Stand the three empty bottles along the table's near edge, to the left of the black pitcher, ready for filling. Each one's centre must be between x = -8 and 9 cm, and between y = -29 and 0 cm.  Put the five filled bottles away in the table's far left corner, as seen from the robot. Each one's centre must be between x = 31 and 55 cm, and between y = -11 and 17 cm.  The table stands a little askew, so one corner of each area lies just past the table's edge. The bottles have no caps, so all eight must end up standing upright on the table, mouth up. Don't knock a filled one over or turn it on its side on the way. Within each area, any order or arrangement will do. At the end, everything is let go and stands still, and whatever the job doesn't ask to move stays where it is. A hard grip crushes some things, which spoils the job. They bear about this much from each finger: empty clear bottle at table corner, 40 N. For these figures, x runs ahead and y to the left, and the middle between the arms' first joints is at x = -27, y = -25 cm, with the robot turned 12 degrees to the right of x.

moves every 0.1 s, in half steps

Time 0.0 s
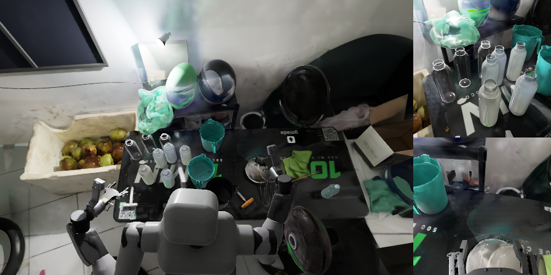C561 R582801390483558579598499522070e570794268 L394801347535556575591499458071e417775232

L499502516502498498500e495506511
L497504560505494493500e481522536
L499508619509490487500e461538574
L501508663509486485500e448544607
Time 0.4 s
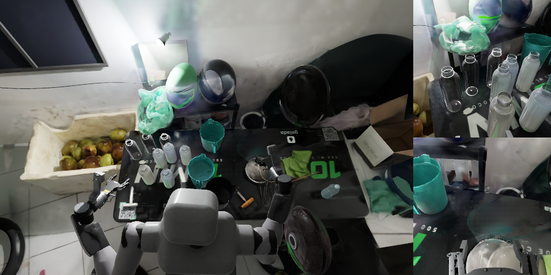C561 R582801390483558579598499522070e570794268 L392803363532552579594495465071e412779241

L503510683505486489500e439538628
L499506685500486498500e438522640
L491502667495486507500e440506638
L480496638493486511500e449490621
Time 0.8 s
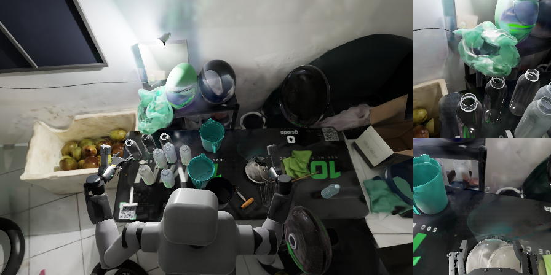C561 R582801390483558579598499522070e570794268 L389805397522554582597495477071e401783266

L475492603491488513500e460482594
L479492560495492511500e475484558
L492492527e490492525
L501502506
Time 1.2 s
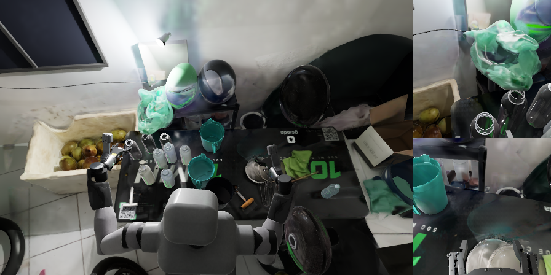C561 R582801390483558579598499522070e570794268 L386804408515557581598500482071e396781277

hold
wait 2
L503506510
L506512520
L510516523
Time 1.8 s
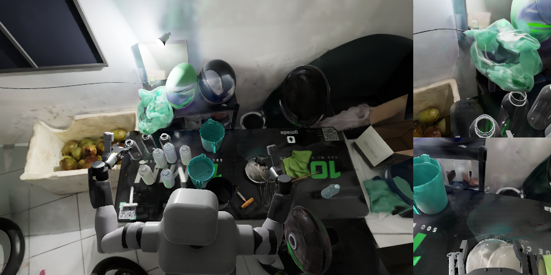C561 R582801390483558579598499522070e570794268 L387806410514557581598500482071e397782279

L510516523
L510516525
L508512521
L508512519
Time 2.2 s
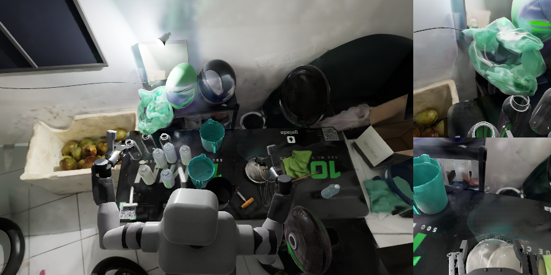C561 R582801390483558579598499522070e570794268 L388809415515557581598500482071e398782283

L506512520
L506514520
L503512516
L503508514500500500489
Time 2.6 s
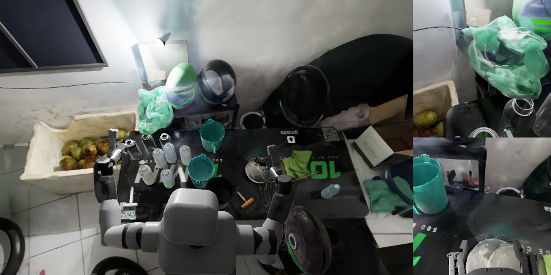C561 R582801390483558579598499522070e570794268 L389811418515557581598500482069e399782286

L503506512500500500489
L503504508500502500460
L502502504500500500460
L500500500500500500460
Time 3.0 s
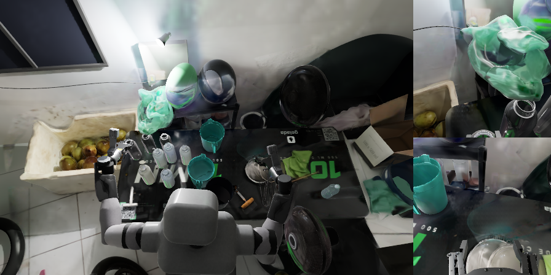C561 R582801390483558579598499522070e570794268 L389812419515557581598500482037e399782287

L500498500500500500464
L502500500500500500464
L500500500500500500464
L500492500
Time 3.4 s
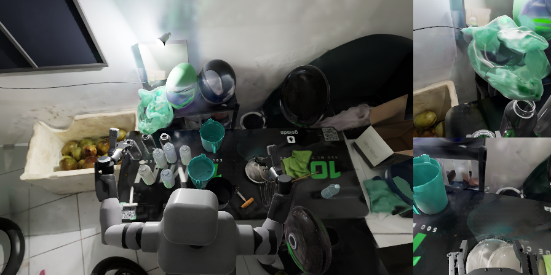C561 R582801390483558579598499522070e570794268 L390812419515557581598500482037e399782287

L500488500
L500476502
L498468502
L498464502
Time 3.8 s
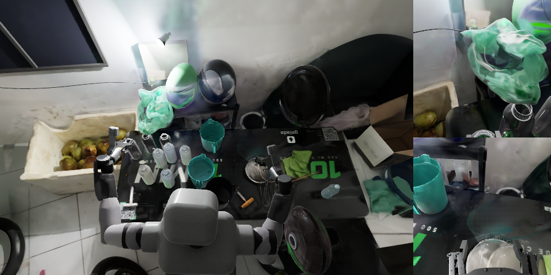C561 R582801390483558579598499522070e570794268 L390808419515558580598500482037e398782287

L498466500
L498478500
L498490502
hold
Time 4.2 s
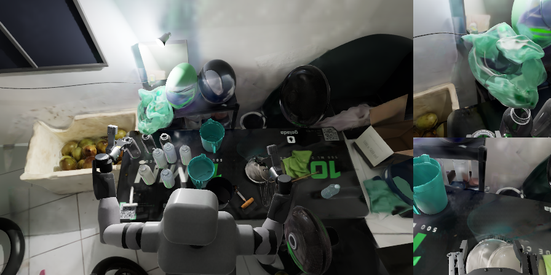C561 R582801390483558579598499522070e570794268 L390805419515557581598500482037e398781287

hold
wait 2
L497500490e499502492
L491500467502502496490e505508471
L478502434503502494490e511514443
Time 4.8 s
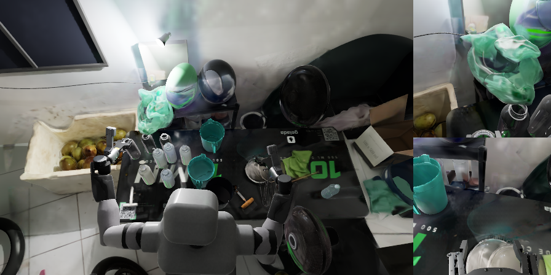C561 R582801390483558579598499522070e570794268 L389804415517556581598498481037e398782283

L463504403503500494490e517516418
L449502378e519512402
L440498367498496502490e521504398
L440496371497496506490e521496404
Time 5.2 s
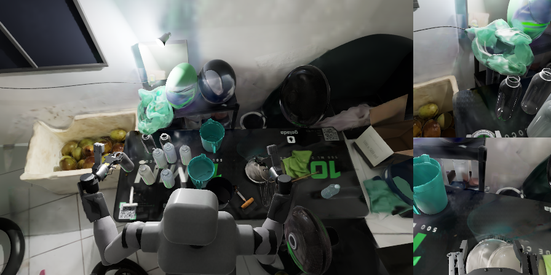C561 R582801390483558579598499522070e570794268 L379803392518556581598497480037e401784266

L452494390497496508490e517492420
L467496427497496506490e511492447
L487500467e504496478
L497500492
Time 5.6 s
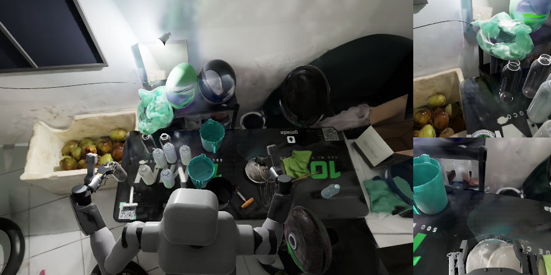C561 R582801390483558579598499522070e570794268 L374802379515557581598500482037e404783256

hold
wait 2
L509500493500506502490e499496492
L542498478502518504490e497486470
L580496455503534506490e495472444
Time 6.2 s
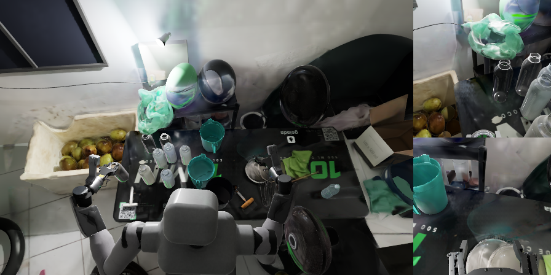C561 R582801390483558579598499522070e570794268 L381802377522556580596502473037e403781252

L618498429501548506490e493458426
L642500405498556504490e492444416
L656500385496562502490e490432415
L651498374494562501490e491426423
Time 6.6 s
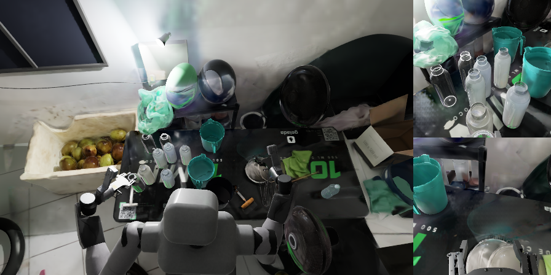C561 R582801390483558579598499522070e570794268 L410800357551556565577503436037e402770237

L635496377494556499490e492428436
L605496396494544499490e494440452
L562498432496528498490e495460472
L524498472498510498490e497482490
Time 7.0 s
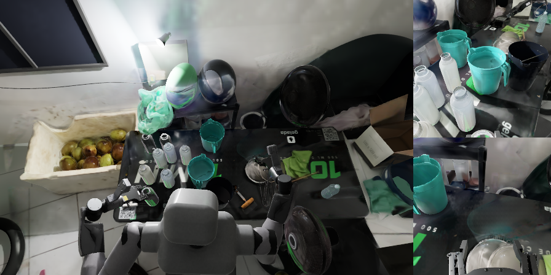C561 R582801390483558579598499522070e570794268 L429799340567557547557500418037e401760228

L503500494
hold
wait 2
L500512500
L500524500
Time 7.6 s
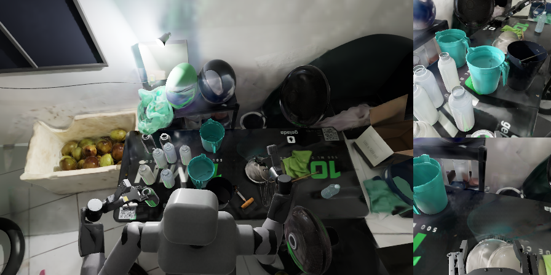C561 R582801390483558579598499522070e570794268 L429800339567557547557500418037e401759228

L502530500e474472502
L502530500e468464503
L501536492
L502534496
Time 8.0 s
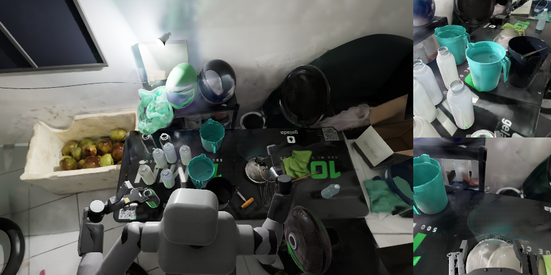C561 R582801390483558579598499522070e570794268 L429806340567557547557500418037e397755228

L502528498
L502524500e481484508
L502516500e479480508
L501518494
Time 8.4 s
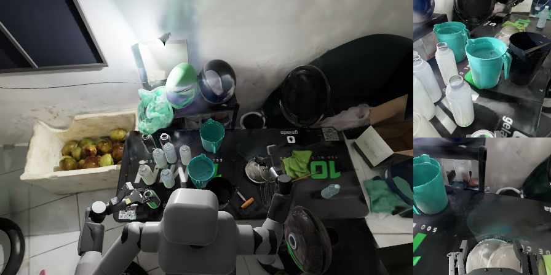C561 R582801390483558579598499522070e570794268 L429810340567557547557500418037e395753229

L502516498
L502512500500502500520
L502504502500502500520
L500502500500500500517
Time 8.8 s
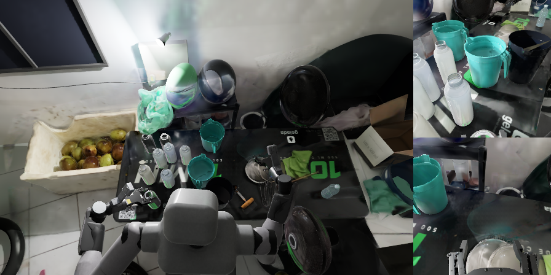C561 R582801390483558579598499522070e570794268 L429812340568557547557500418054e394753230

hold
hold
hold
hold
L500490498500500500515
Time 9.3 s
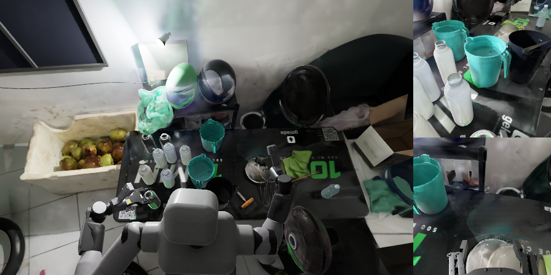C561 R582801390483558579598499522070e570794268 L429812339568557547557500418058e394753230

L496478496500500500515
L494470497500500500509e491476495
L492470497e489472495
L493472495
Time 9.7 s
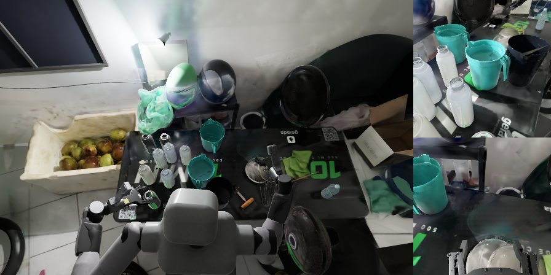C561 R582801390483558579598499522070e570794268 L428806339568557547557500418069e394750229

L495478494
L498488498
hold
hold
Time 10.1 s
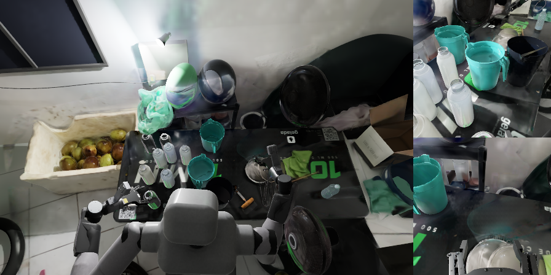C561 R582801390483558579598499522070e570794268 L427804338567557547557500418069e393749228

hold
L501498510500498498500e496504504
L507496537504492496500e492518519
L513492577505486491500e483534538
L520490605507480485500e477548558
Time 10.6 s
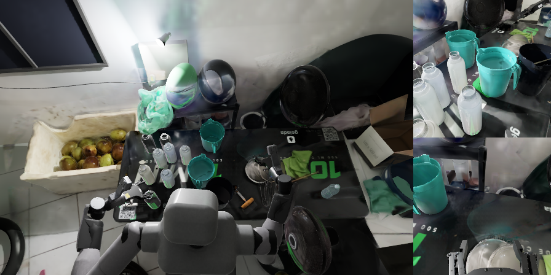C561 R582801390483558579598499522070e570794268 L429803349566553554564499423069e391753233

L519490625507476485500e472552573
L520492631503476490500e470550587
L516494629500478496500e469542597
L509496622498480500500e471532599
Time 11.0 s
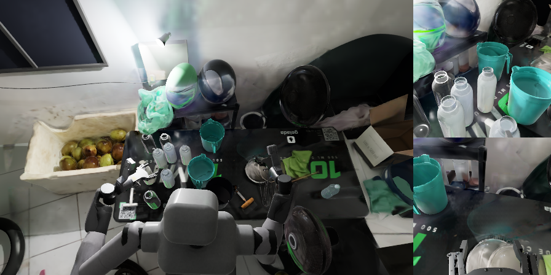C561 R582801390483558579598499522070e570794268 L431803375557549566577495437069e386762250

L502498608497480506500e473520595
L492500593495482511500e476508587
L489500573495486512500e481500574
L483500554495488512500e485496556
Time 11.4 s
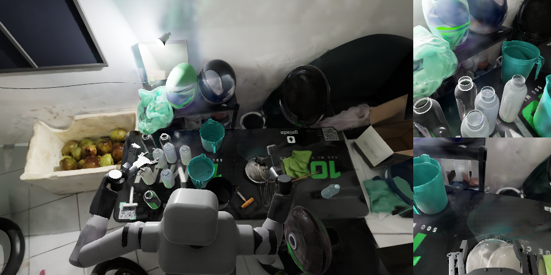C561 R582801390483558579598499522070e570794268 L429804392544556570585498448069e382764265

L489498531497494508500e491494535
L495498514e495496514
L498500504
hold
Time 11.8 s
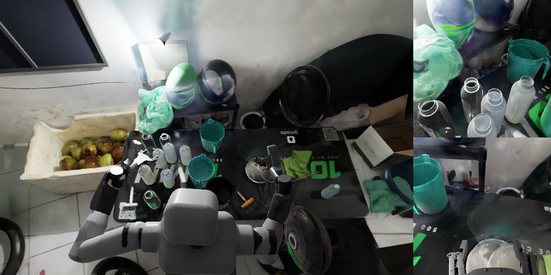C561 R582801390483558579598499522070e570794268 L428804395542557570586500449069e381764269

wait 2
L505508510
L510514517
L512518521
L514516521
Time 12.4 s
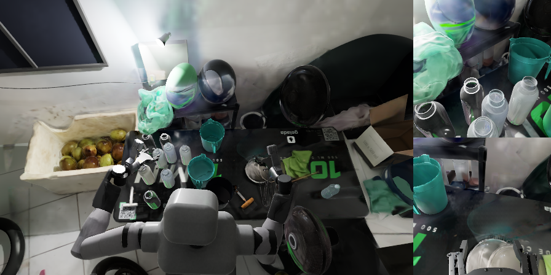C561 R582801390483558579598499522070e570794268 L429807397542558570586500449069e382765272

L514516521
L512512517
L510512517
L510512519
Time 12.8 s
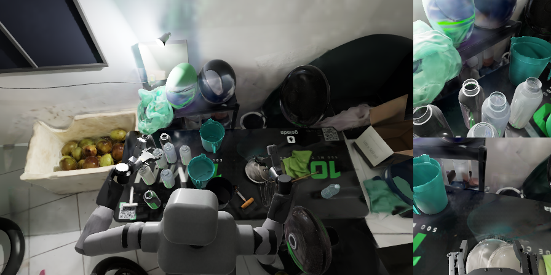C561 R582801390483558579598499522070e570794268 L431810401542558570586500449069e383768275

L512510519
L509508515
L507506513502500500490
L507506511502500500490
